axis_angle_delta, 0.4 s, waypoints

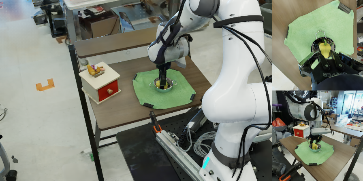R 564 6 30, -3 2 -100, -94 34 4, 38. Camera -466 493 1044, 69 -23 -68, -32 -95 0

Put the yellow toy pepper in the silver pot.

position: 0.6 -0.2 -0.2; rotation: -0.57 -0.82 0.09 1.9; gripper: 0.0
